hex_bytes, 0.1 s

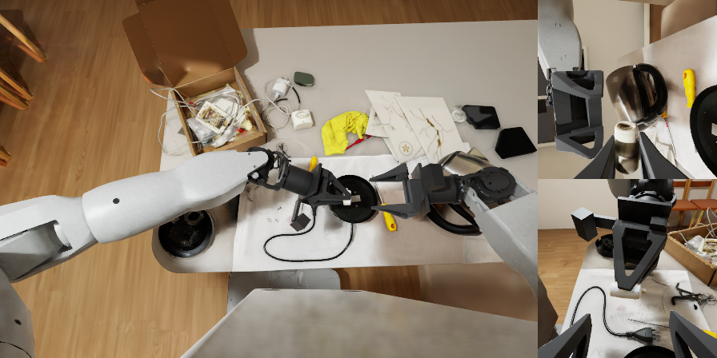R 232 562 166, -97 25 1, 1 0 100, 60. L 166 581 165, 93 25 -27, -26 97 0, 17. Base. Head 0 70. Camera 781, -1 94 34, 100 1 0

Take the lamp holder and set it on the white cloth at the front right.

7E080D8237E47F07F6548800800800800800800DD9800800800800800
